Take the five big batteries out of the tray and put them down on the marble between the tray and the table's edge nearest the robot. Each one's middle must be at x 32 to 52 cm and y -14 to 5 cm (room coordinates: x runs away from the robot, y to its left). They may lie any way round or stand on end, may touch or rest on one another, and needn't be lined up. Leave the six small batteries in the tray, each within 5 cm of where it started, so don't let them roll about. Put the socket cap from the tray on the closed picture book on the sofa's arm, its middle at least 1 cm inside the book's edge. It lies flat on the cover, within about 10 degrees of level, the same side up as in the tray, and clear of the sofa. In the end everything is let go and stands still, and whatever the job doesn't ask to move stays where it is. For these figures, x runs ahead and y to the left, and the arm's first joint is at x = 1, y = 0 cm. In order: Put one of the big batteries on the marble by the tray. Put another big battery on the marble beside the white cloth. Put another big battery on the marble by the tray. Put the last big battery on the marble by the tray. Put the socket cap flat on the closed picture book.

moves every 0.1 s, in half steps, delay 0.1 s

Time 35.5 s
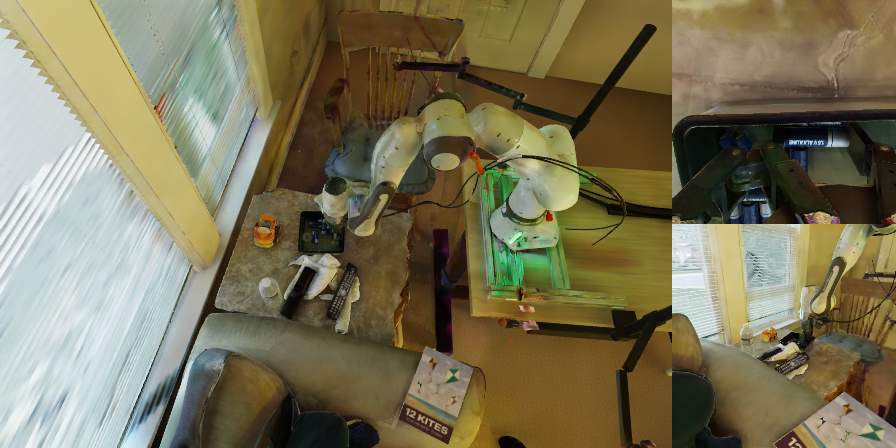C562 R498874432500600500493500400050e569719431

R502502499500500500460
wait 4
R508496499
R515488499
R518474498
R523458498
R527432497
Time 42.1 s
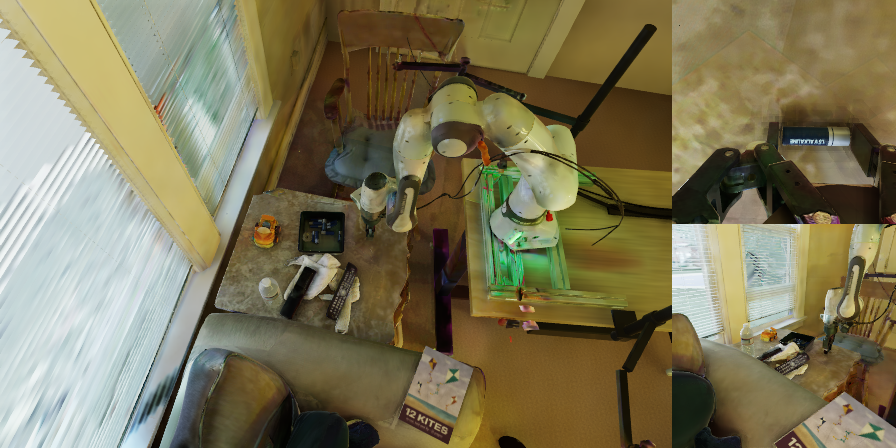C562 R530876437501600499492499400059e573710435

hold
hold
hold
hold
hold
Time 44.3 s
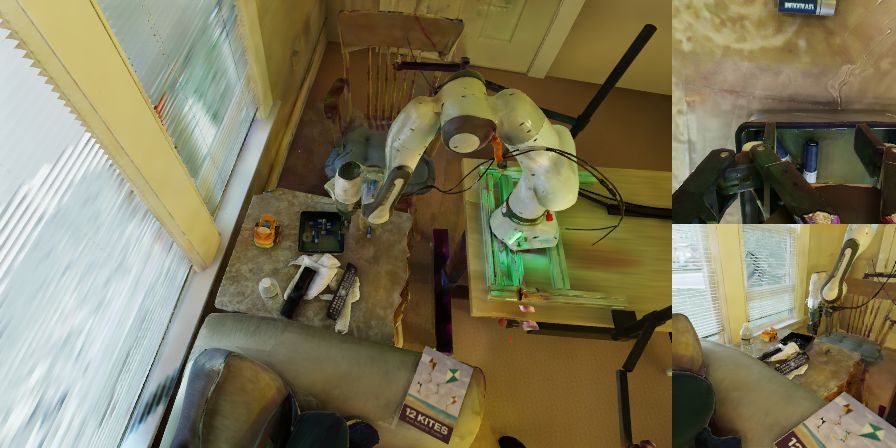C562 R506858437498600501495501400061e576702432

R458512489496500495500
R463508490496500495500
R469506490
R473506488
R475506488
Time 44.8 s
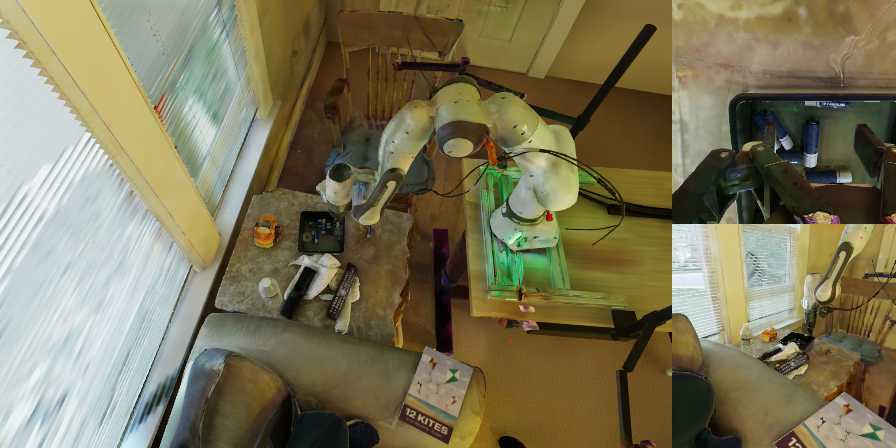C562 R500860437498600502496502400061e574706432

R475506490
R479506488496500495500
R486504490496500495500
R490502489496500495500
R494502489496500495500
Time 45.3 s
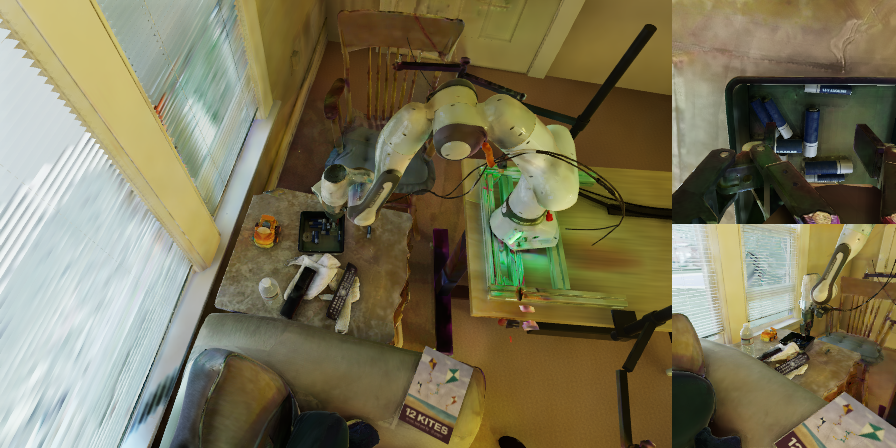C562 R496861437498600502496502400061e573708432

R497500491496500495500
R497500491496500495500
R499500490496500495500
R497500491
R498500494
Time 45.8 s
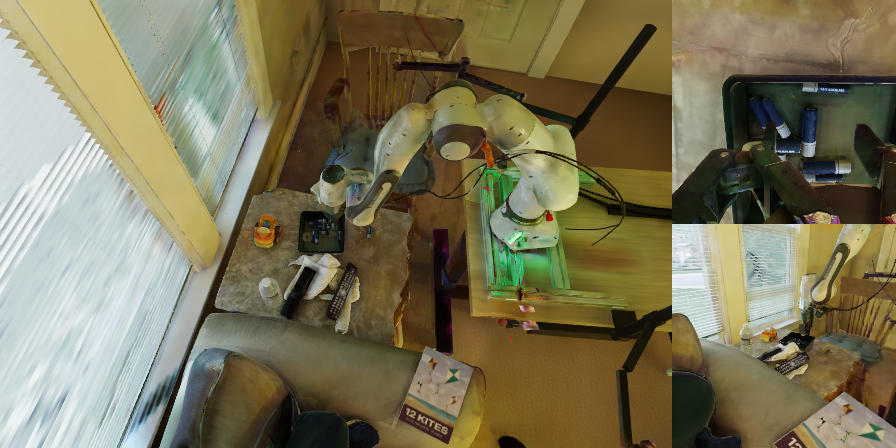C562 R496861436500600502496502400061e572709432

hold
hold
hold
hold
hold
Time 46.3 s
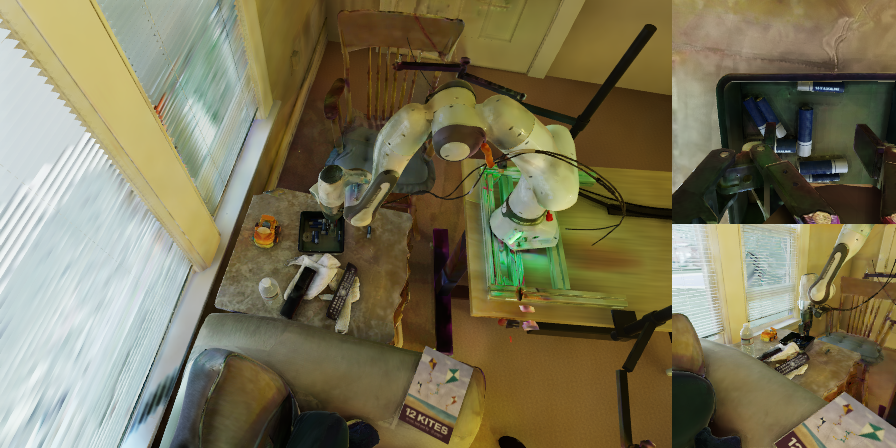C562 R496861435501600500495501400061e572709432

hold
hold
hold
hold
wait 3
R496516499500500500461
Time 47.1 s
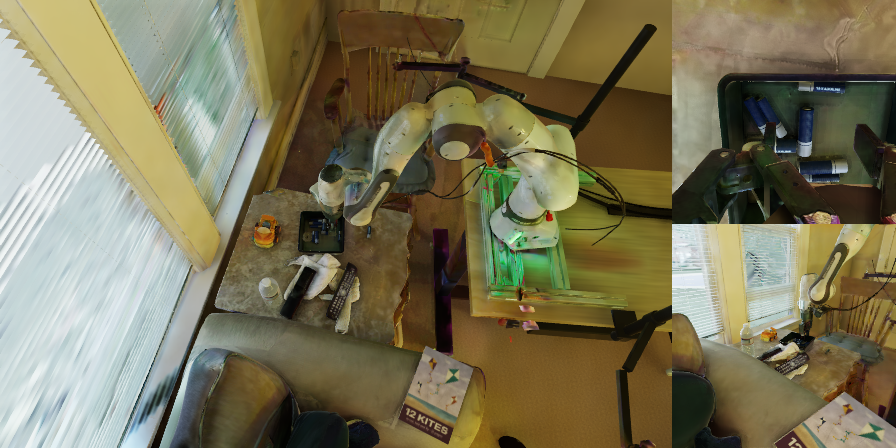C562 R496861435501600500496500400061e572710432

R492530501500500500461
R494548500500498500465
R494560502501498502475
R498552501501498502486
R499540503
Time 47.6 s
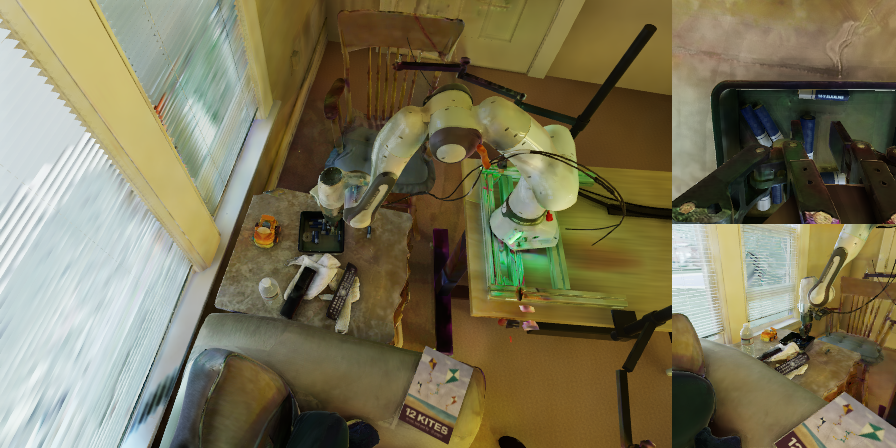C562 R497866435502600500497500400023e571713433

R495524504
R491510505
R489504506
R489502506
R491502505
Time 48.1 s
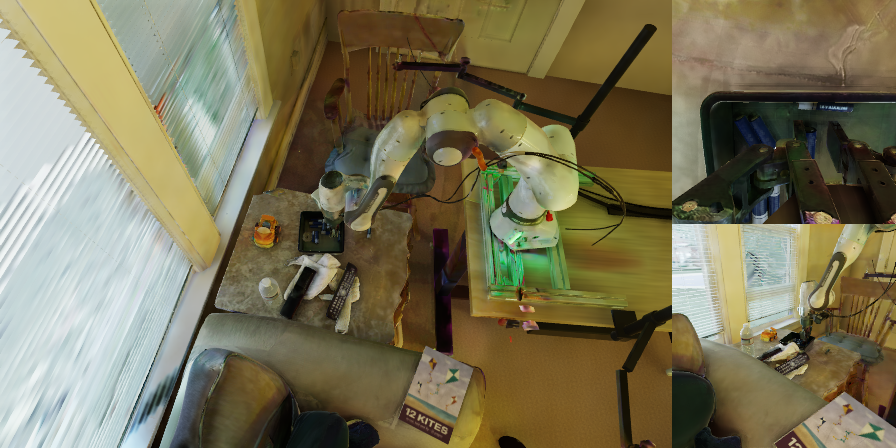C562 R497870435502600499497499400022e570716433

R493502505
R493512505
R498520505
R498524505
R498526505
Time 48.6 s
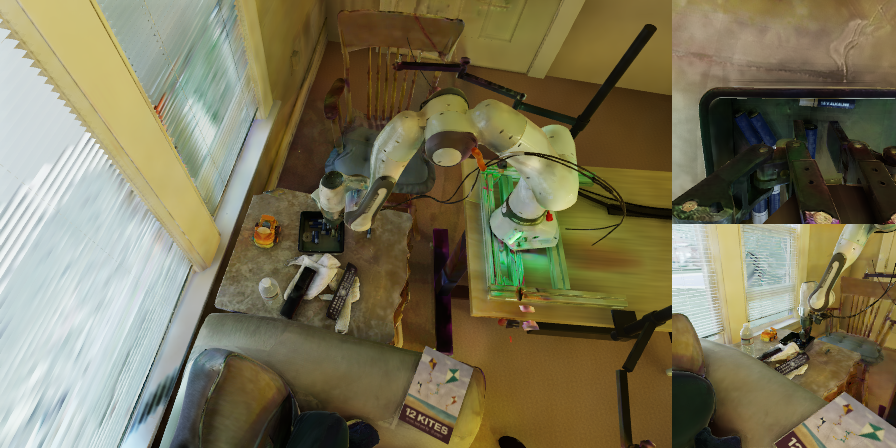C562 R496871435501600499497499400022e569717433

R497522503
R497518503
R497512503
R495506504
R495502504
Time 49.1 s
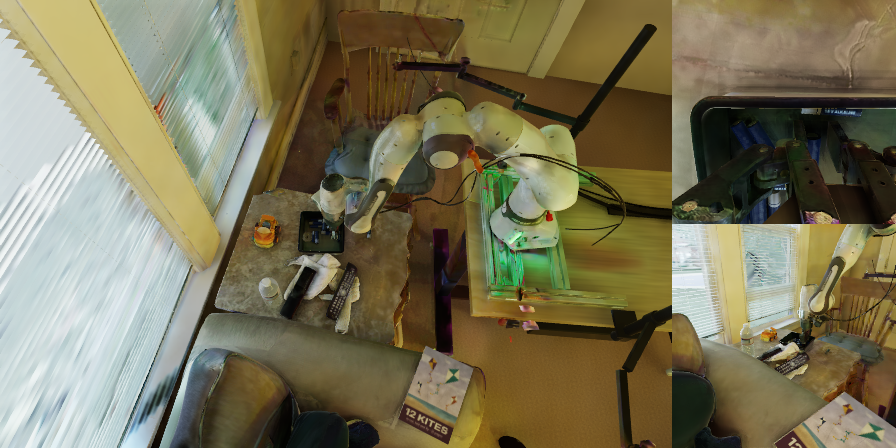C562 R497874435501600499497499400022e569719433

R497500503
R499500503503498501478
R499500504503498501478
R499500503502498499482
R501500502502500499486
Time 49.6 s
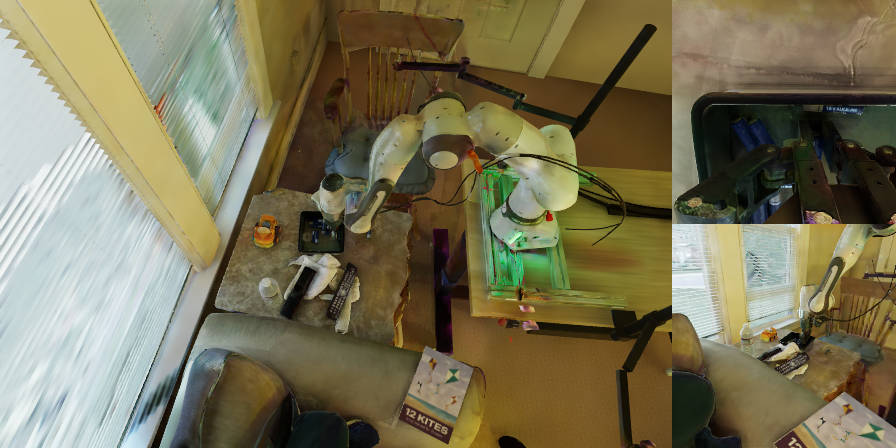C562 R496874435500600499497499400014e568720433

R500502500502500499486
R500500500502500499486
hold
hold
hold
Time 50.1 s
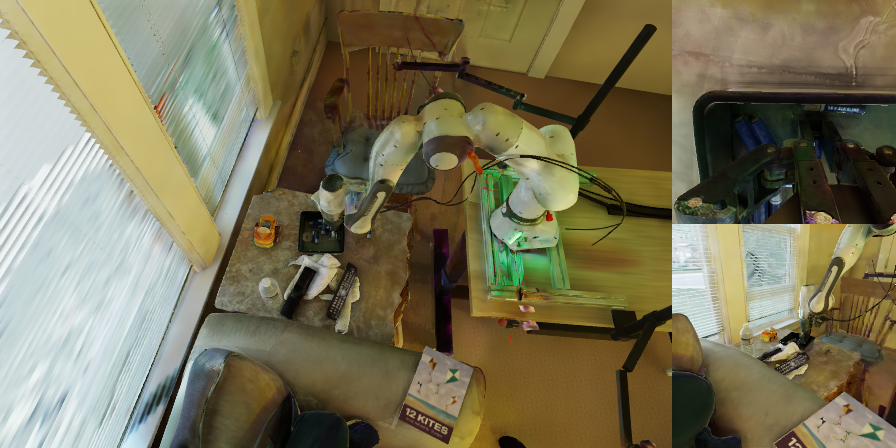C562 R496874435500600500498500400014e569719432

hold
R508494499
R515486499
R519472500
R523458498
R527432499
R529408498
R531380498
R533364497
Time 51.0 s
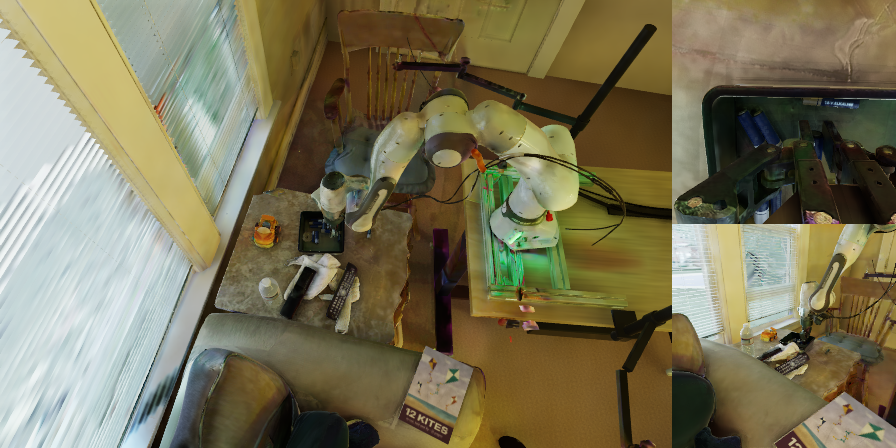C562 R496869435499600500498500400014e570715432

R535388496
R537420496
R538454493
R535478492496502495490
R532486493
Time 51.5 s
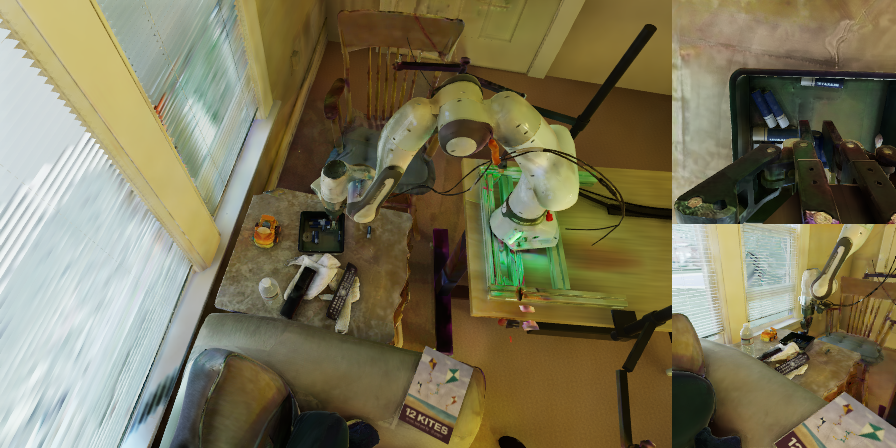C562 R497855436499600501499501400014e575704431

R521486495
R511484496
R503486497
R499490498
R497498499
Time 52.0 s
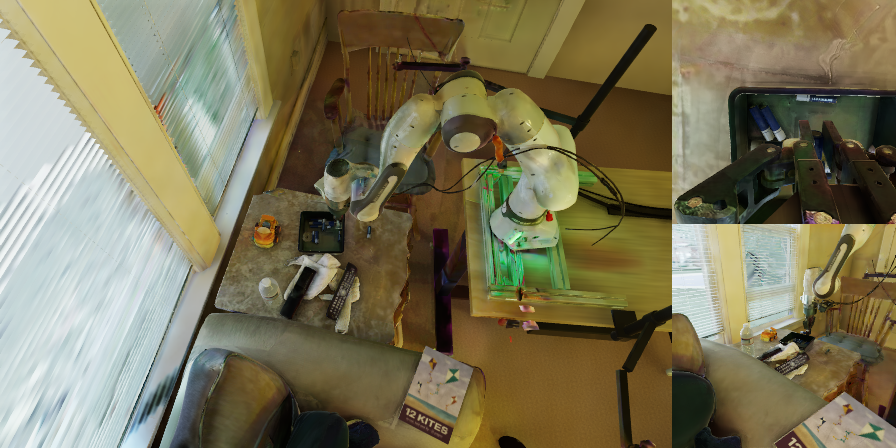C562 R500853435500600500498500400014e576702432

R497502499
R497506499
R497506499
R497506499
R496506499
R496506499
R496506499
R496506499
R496506499
R496504499
R496504499
R494502500
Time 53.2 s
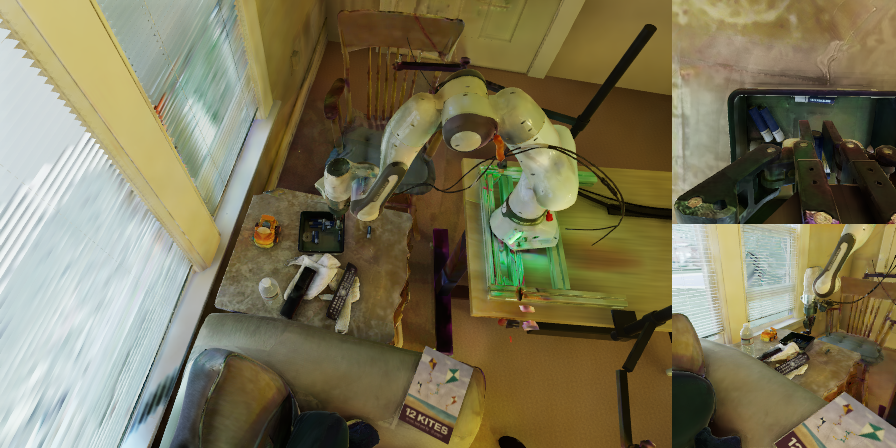C562 R501853435501600500497500400014e577701432

R494502500
R494500500
R496500499
hold
hold
hold
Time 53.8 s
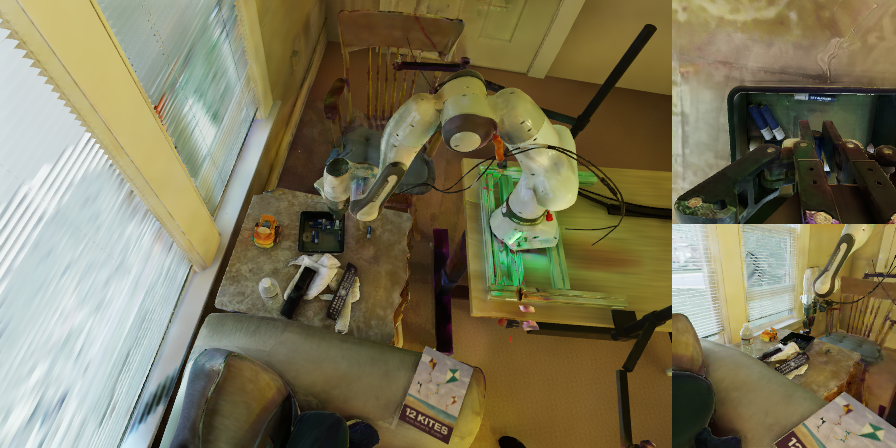C562 R500853435500600500497500400014e577701432

hold
R521500495
R543498489
R572496483
R595490480
R609482479
R616472481
R621466481
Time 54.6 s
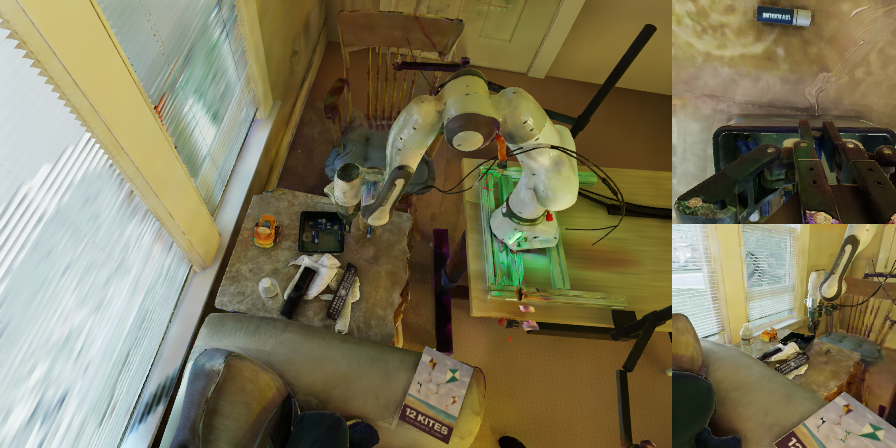C562 R510856431501600498498498400014e578699432

R621464483
R617482484
R614500486
R605514486
R580538493
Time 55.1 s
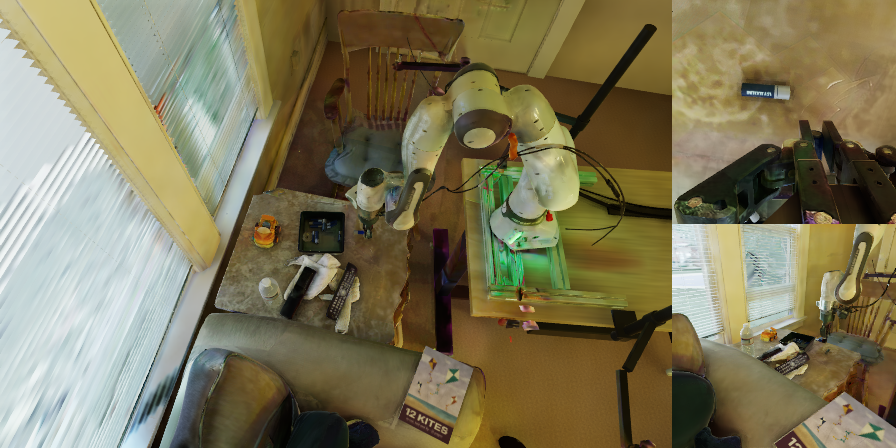C562 R530858427501600498498498400014e581695429

R556558497
R534558501
R520566503
R508568504
R498558505
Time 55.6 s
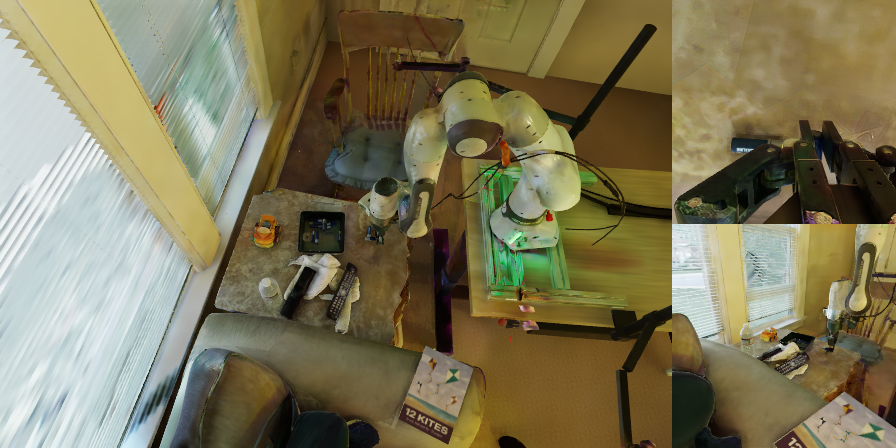C562 R538867426501600499498499400014e577700427

R493548505
R493534505
R495524504
R496512506
R498506505
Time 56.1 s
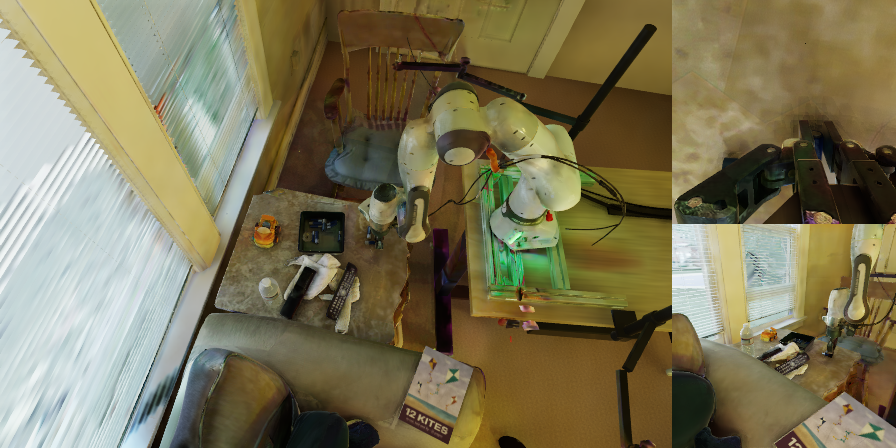C562 R538875426501600499498499400014e573707427

R498500505
R499498504
R499496504503500503514
R499496504503500503511
R501498504503500501511
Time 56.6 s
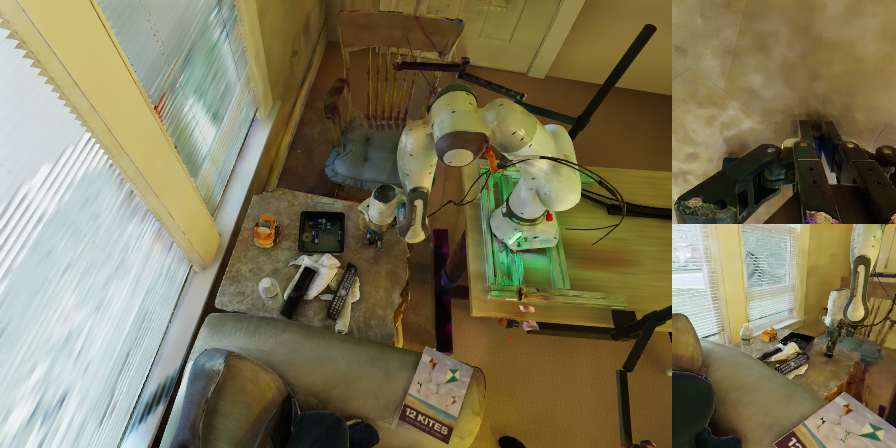C562 R537875426501600499497499400018e572708427

R504498501
R506498500
R507498502
R505498502
R504498501
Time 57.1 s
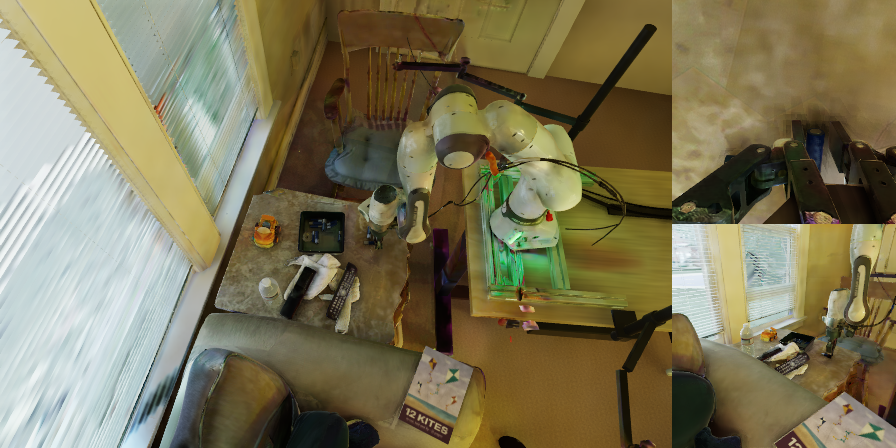C562 R537875426500600500497500400025e572708426

hold
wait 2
R508476497
R514454497
R497416499500498500534
R477380502500498500534
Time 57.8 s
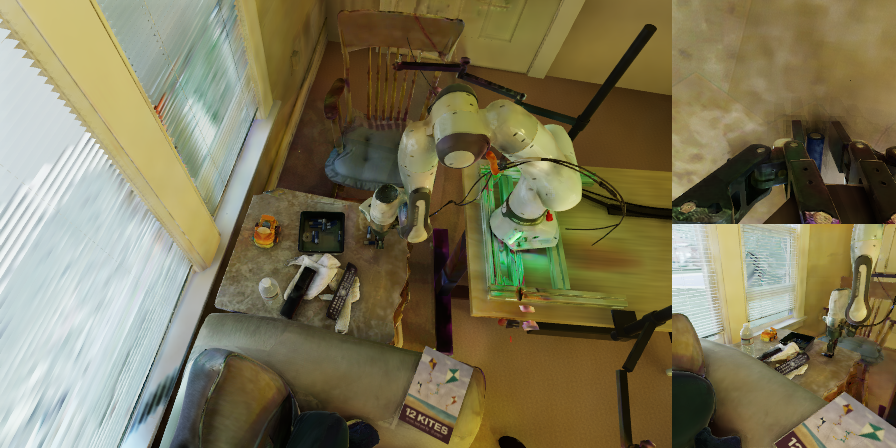C562 R538874426500600500498500400026e573706426

R448390503500496500530
R430414505499496496520
R419444505499496496510
R438472505498496494500
R430492505498496494500
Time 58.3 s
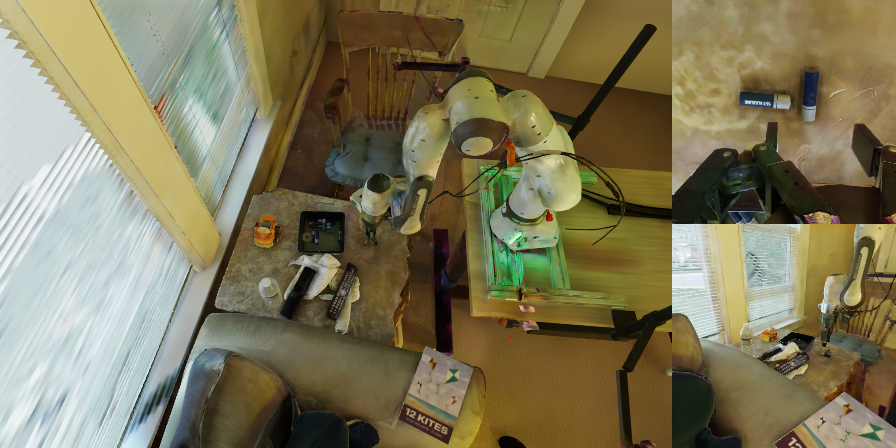C562 R527859427498600501498501400059e579696426

R424504506496494495500
R406510505496492495500
R423514504496492495500
R417518504496492495500
R412520503496492495500
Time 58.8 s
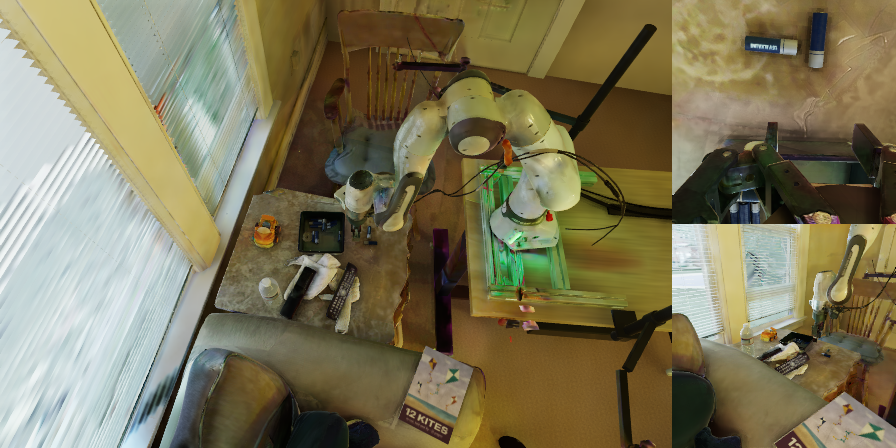C562 R515857428498600502498502400059e578698427

R399520503497492497500
R418518501497492497500
R416520502496492495500
R413520501494492496500
R410518502494492496500
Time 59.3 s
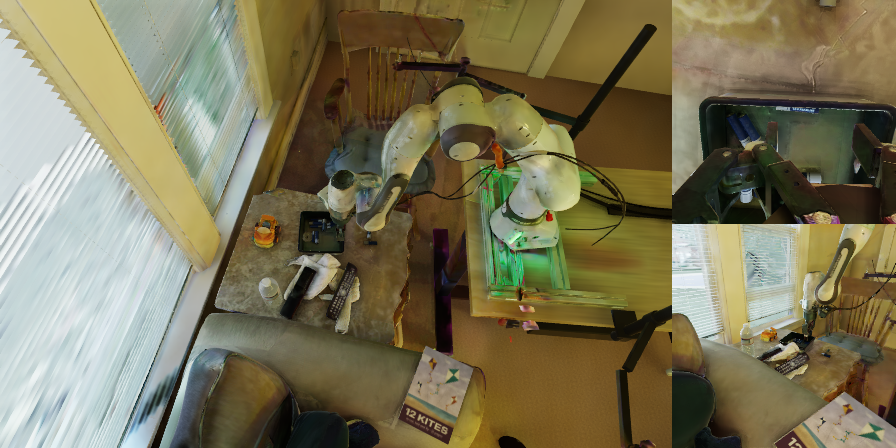C562 R501858430498600502500502400059e574704428

R416518502494492496500
R426518500494494496500
R437518497494494496500
R446516496494494496500
R454516495494494496500
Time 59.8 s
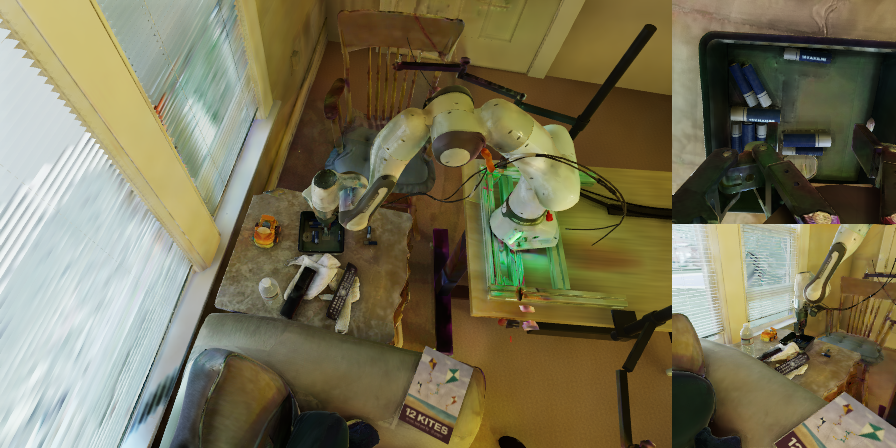C562 R488859431498600503501503400059e571711429

R460514495494494496500
R466512493492494496500
R470512492492494496500
R471510491492494496500
R472510493492494496500
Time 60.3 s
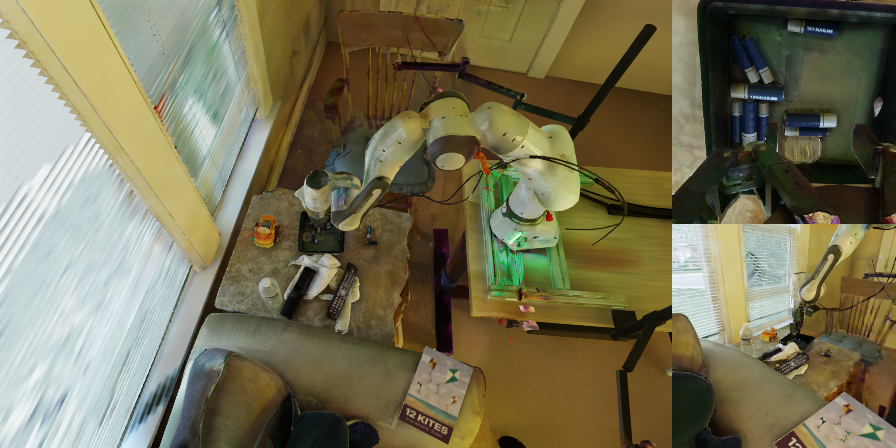C562 R483860432498600503502503400059e570715429

R478510493492494496500
R485510493492494494500
R490510491492494494500
R492508490492494494500
R492508490492496496500
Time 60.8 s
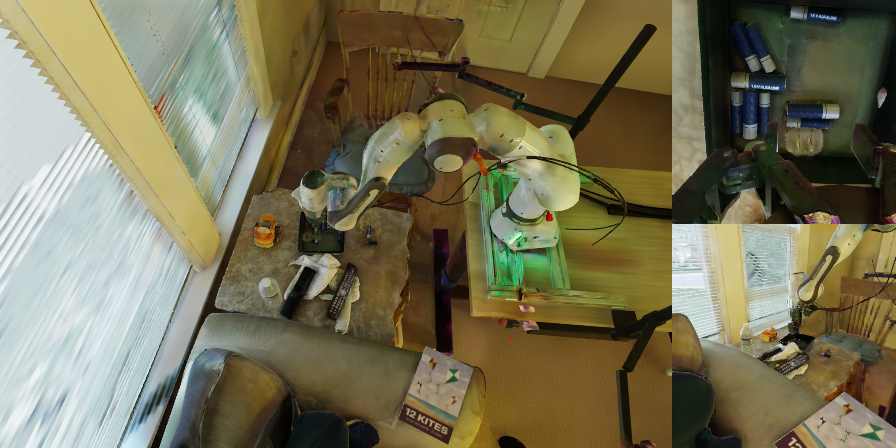C562 R480860432498600503502503400059e569717429

R494506489492496496500
R495506491494496496500
R496504495495498498500
R497504497
hold
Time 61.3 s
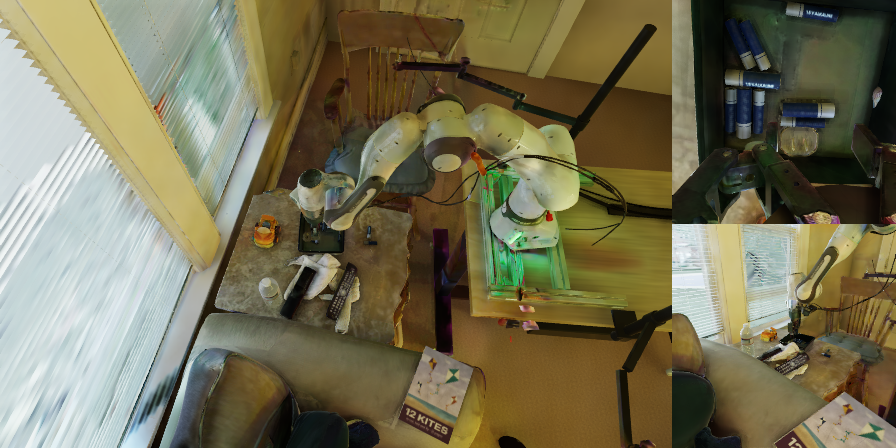C562 R480861431500600500504500400059e568719430

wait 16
R498514501
R494530502
R496548501
R496564501500502500500
R496560501
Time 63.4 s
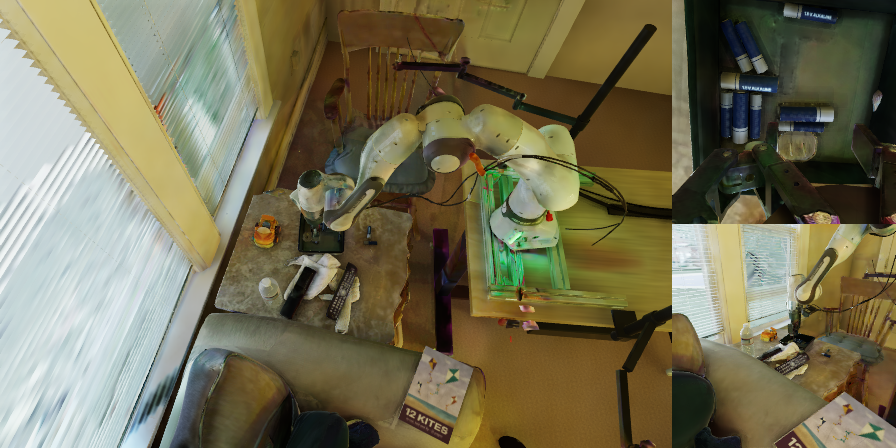C562 R480863431501600499504499400059e568720430

R494550502
R489534504
R485522505502502506500
R483514506502502506500
R482512504
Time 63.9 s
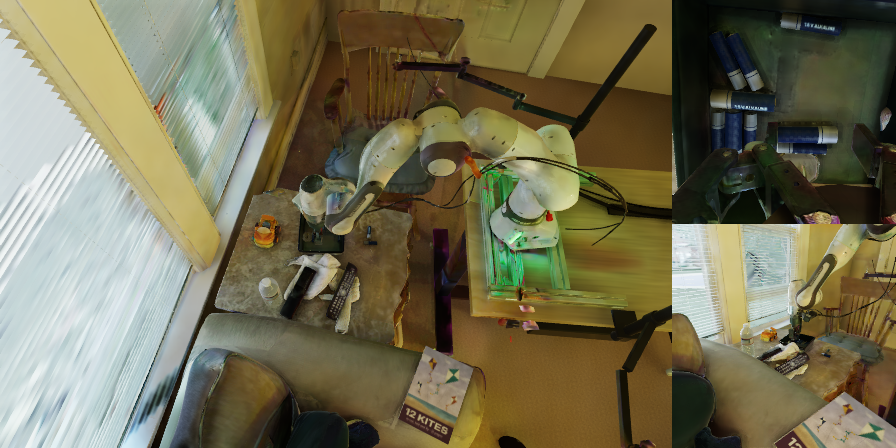C562 R482869430502600499504499400059e567724430

R484512503
R484512503
R487520505
R490528501
R494530500
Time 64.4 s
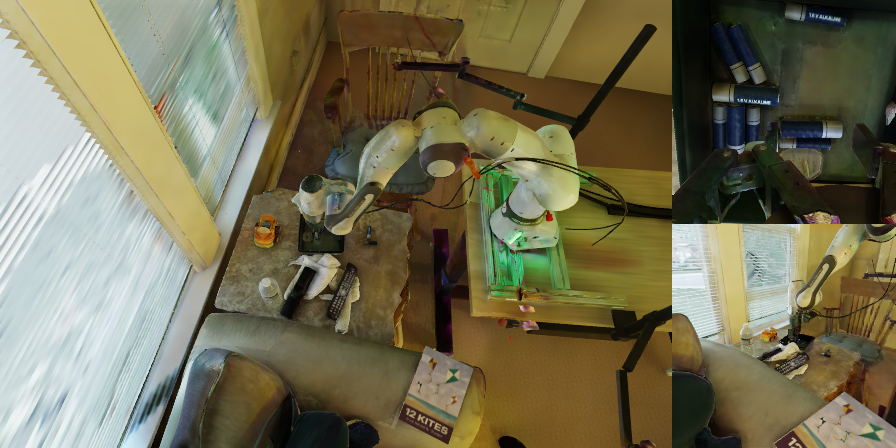C562 R481870431500600499504499400059e567726430

R496528499
R496522499
R496516499
R496510499
R496504499
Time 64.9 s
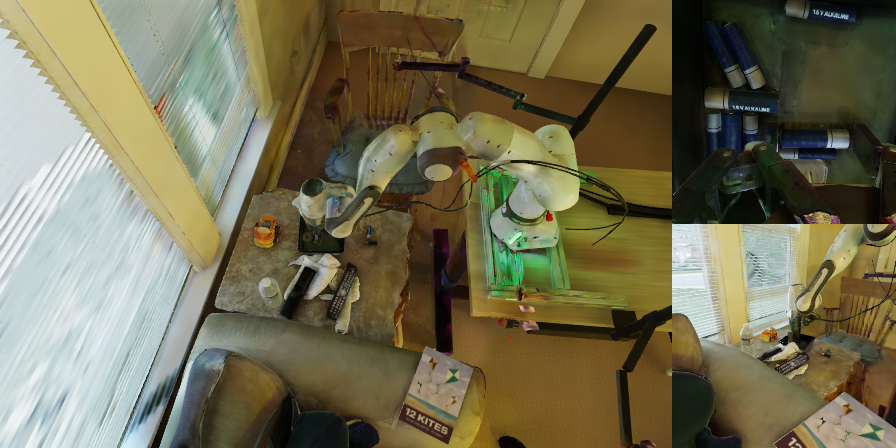C562 R481874431500600499504499400059e566729430

R496502501
hold
R498500501502502499460
R500500500502502499460
R500500500502502499460
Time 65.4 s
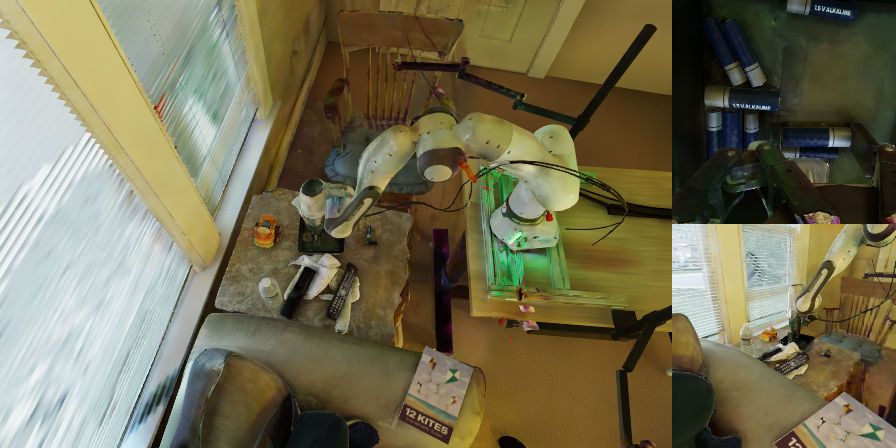C562 R480875431500600500503500400052e566730430

R502502499500500500460
R502502499500500500460
R503502501500500500460
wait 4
R509494501
R516488498
R519472500
R525458500
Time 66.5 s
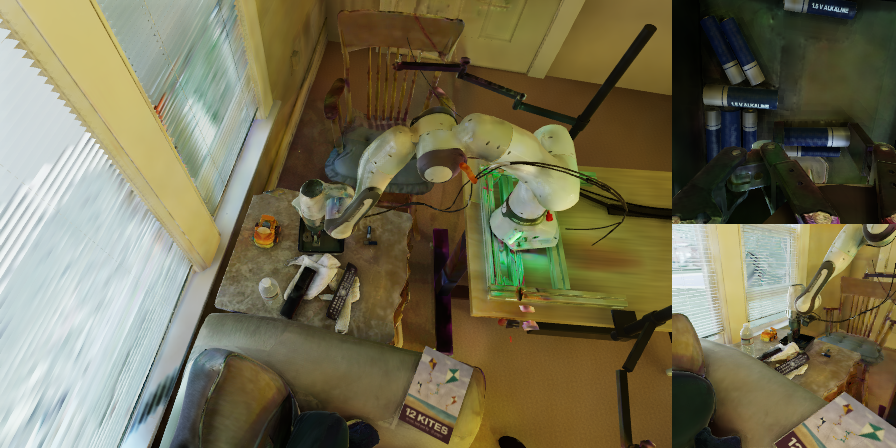C562 R480875431500600500503500400050e566729429

R529432498
R529406498
R527376499
R527356499
R531382498
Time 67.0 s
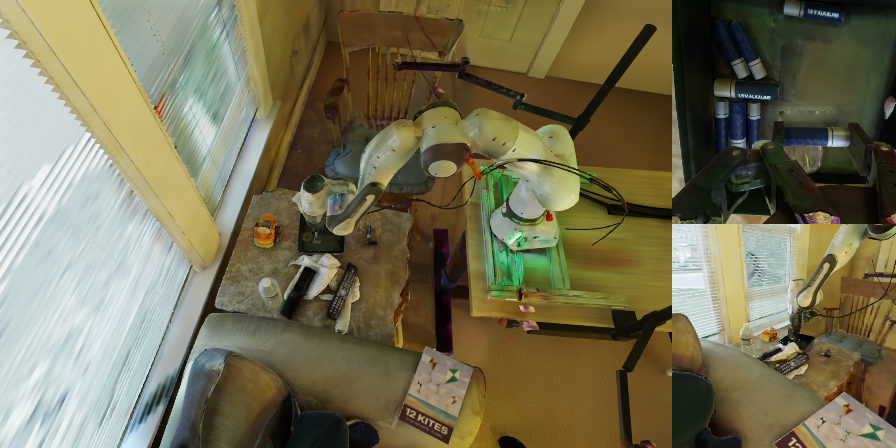C562 R480866431498600501503501400050e567723429

R537416498498500494490
R539450497497500492490
R537474496497500492490
R530482496498500494490
R524480496
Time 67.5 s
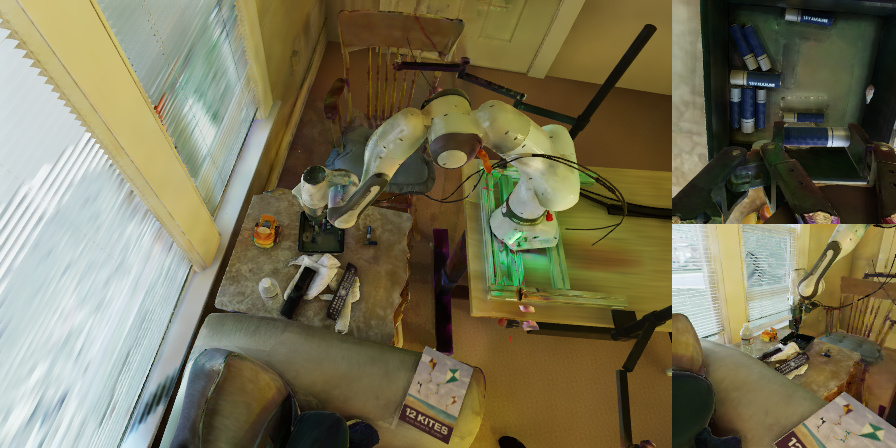C562 R481856431498600501503501400050e570713429

R518478496
R511478496
R507484495
R503492497
hold
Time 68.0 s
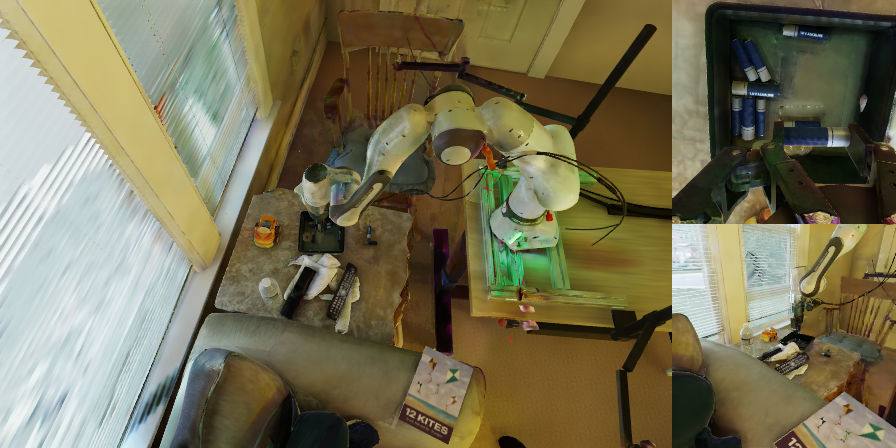C562 R484853431500600501503501400050e572710429

R499506498
R497508499
R496506499
R494506500
R494506500
R494506500
R494506500
R494506500
R494506500
R492506501
R492504501
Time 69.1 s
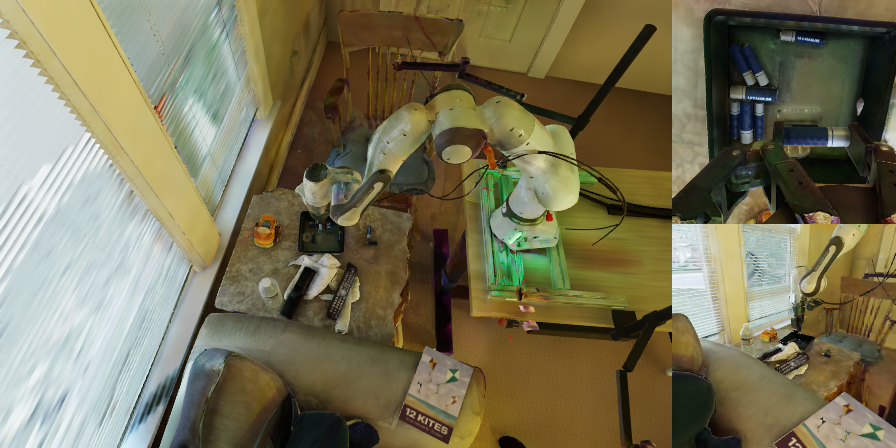C562 R485853430501600500503500400050e572709430

R492502501
R492502501
R494500500
hold
hold
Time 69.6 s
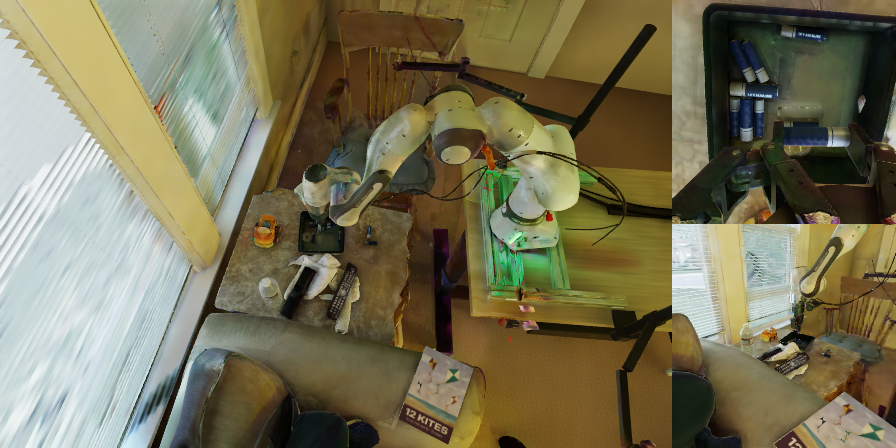C562 R484853431500600500502500400050e572710430

hold
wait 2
R524500508500490500490
R546500518500482500490
R574500529499474498490
R596496538499468498490
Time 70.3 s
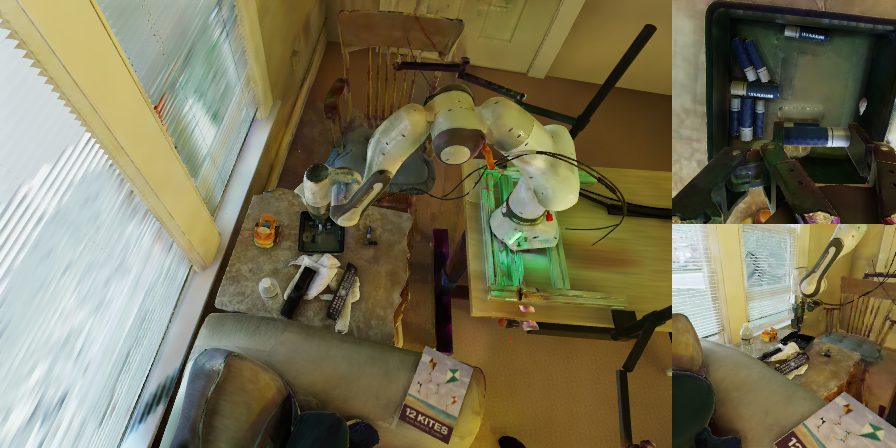C562 R485854431499600500507500400050e572710430

R610486542499466498490
R616476542502462499490
R621470538502462499490
R623468535502460499490
R596468521502472499490
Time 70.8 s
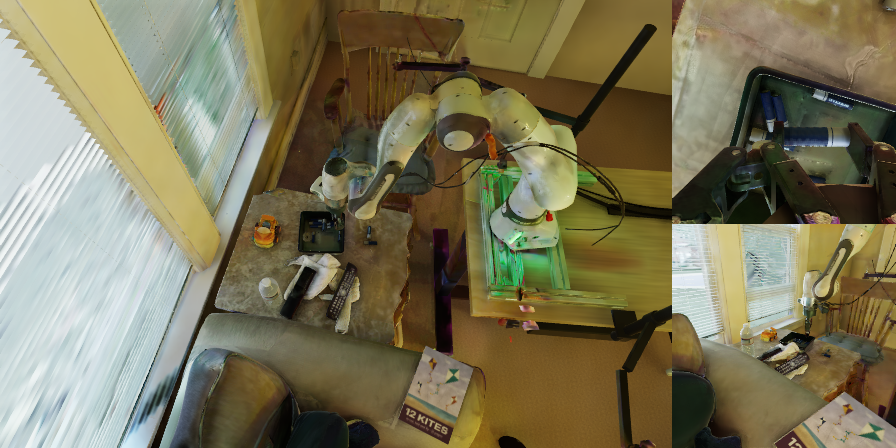C562 R500857439500600500527500404050e575705436

R596470521502472499490
R599472523502468499490
R609474527500464500490
R589474524499472498490
R590486526500472500490
